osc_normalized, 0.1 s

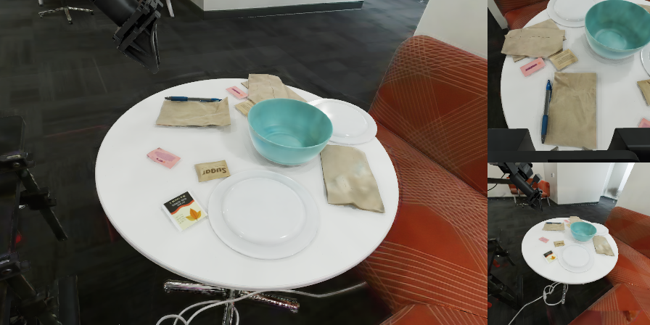R 472 220 119, 66 -24 -71, -34 -94 -1, 28. Camera 354 -393 416, 37 64 -68, 90 -44 8

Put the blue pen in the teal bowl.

[0.019, 0.037, -0.034, 0.000, 0.009, -0.015, 0.24]
